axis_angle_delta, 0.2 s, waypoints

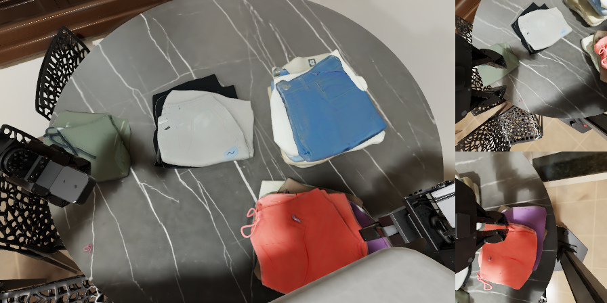R 241 -267 142, 6 14 -99, -28 95 12, 7. L 404 358 223, 9 -5 -99, -85 52 -10, 46. Camera 164 62 844, 41 -5 -91, -12 -99 0

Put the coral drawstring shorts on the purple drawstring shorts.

right position: 0.2 -1.3 -0.8; rotation: -0.48 -0.77 -0.42 1.1; gripper: 0.0
left position: 0.0 0.0 0.0; rotation: 0.18 -0.35 -0.92 0.1; gripper: 4.6
